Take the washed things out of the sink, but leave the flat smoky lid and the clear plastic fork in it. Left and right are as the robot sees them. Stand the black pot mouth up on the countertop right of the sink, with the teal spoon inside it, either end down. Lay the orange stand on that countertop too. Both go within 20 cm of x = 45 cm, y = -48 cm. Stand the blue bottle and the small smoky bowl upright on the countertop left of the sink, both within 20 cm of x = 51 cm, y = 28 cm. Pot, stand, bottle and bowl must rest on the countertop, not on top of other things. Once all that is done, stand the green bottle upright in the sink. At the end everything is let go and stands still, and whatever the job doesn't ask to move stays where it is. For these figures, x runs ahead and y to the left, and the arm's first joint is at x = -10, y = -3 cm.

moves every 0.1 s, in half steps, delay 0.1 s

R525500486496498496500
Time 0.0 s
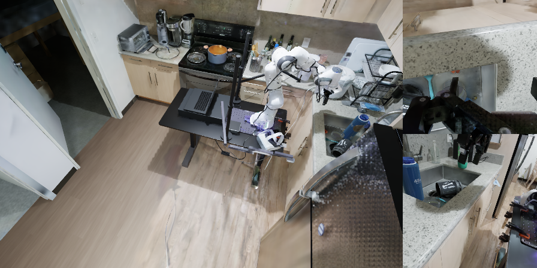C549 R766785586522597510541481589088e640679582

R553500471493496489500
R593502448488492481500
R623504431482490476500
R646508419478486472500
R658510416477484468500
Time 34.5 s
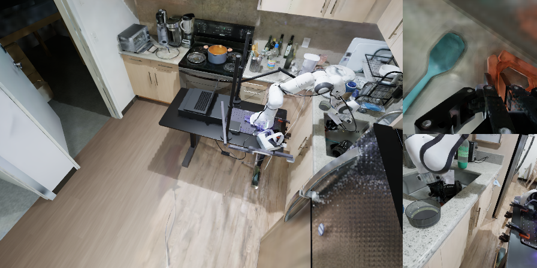C549 R793854560469595492475500597013e719716565

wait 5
R501484490
R502464482
R503422462
R503384448500498500490
R502350434
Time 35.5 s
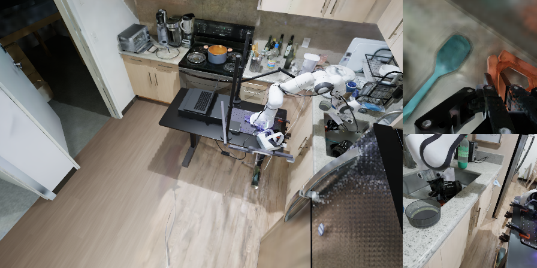C549 R793850557469595493475500597013e717714564

R499334428
R487334419500496498490
R476342411
R459362398498494500490
R444378386498494500490
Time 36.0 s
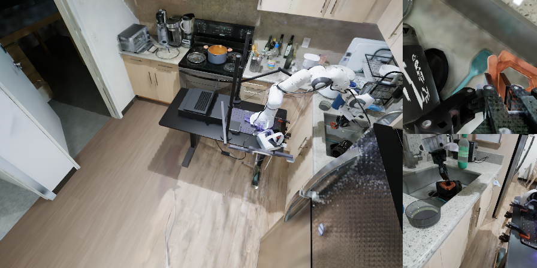C549 R793821542470595492473499596013e707703561

R425406375498494500490
R410428367498492500490
R392452366498492502490
R384470365498490502490
R380482366496490500490
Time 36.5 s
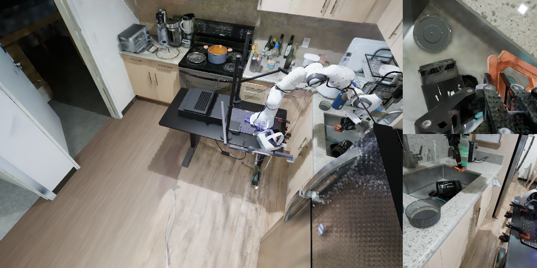C549 R781805517470595493469498595013e696695557

R382490365494490499490
R384494363492488497490
R386496363492488497490
R388494363492486495490
R388494363492486495490
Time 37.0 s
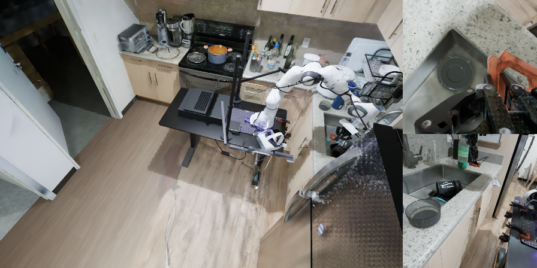C549 R759804491470595493465496594013e686691553

R392494362492486497490
R394496360492488497490
R405500355492488497490
R416506348492486497490
R437518338492486499490
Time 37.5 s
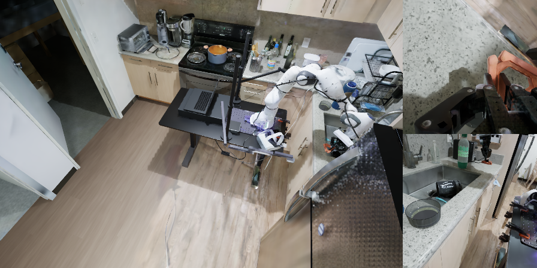C549 R737804463472596491460497591013e681691547

R456530325492486501490
R493546319492488501490
R519558313492488501490
R540566321494490501490
R552570330494490501490
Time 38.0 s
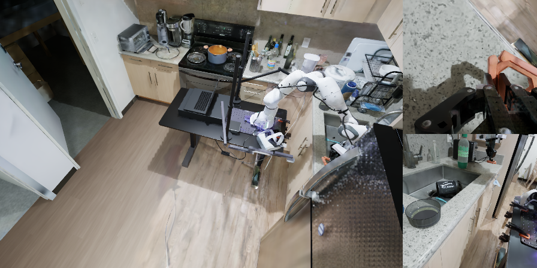C549 R730808438473595488454498589013e684698536

R549570364496492502490
R542568397
R530562432
R524554456
R517532471
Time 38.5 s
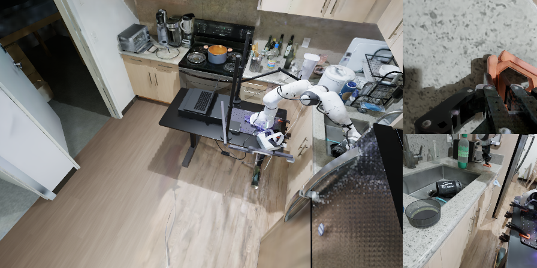C549 R735822418473595486451499587013e692715522

R512514479
R510502483
R507500487
R507500489
R505500488
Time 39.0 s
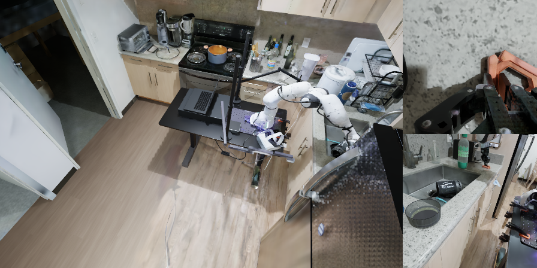C549 R736824417473595486451499587013e693719521

R505500490
R503500492
R501500494
hold
hold
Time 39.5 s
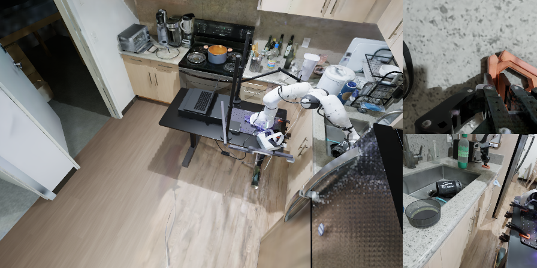C549 R737824416473595485451500587013e693720520

hold
hold
hold
hold
R500500502500500500515
R500500502500500500515
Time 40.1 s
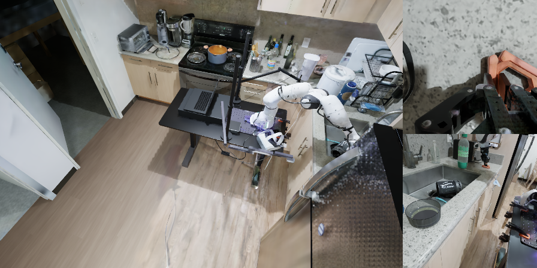C549 R737824416473595485451500587013e693720520

R500500502500500500515
R500500502500500500507
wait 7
R505478507
R511454509
R521420516
